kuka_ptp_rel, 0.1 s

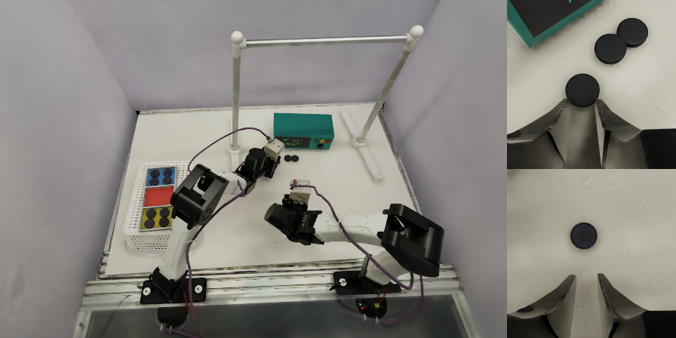R joints 61 90 42 -15 51 56, 245 -94 55, 81 -13 -57, -14 -99 2, 22. L joints -36 130 72 34 4 2, 459 -47 19, 69 -60 -41, -66 -75 -1, 21. Camera -112 48 926, 52 -1 -86, -4 -100 -1

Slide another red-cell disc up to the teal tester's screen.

R: GRIP(20.6)
L: PTP_REL {A1 0.03, A2 0.76, A3 0.93, A4 0.12, A5 0.03, A6 0.01}
L: GRIP(20.9)
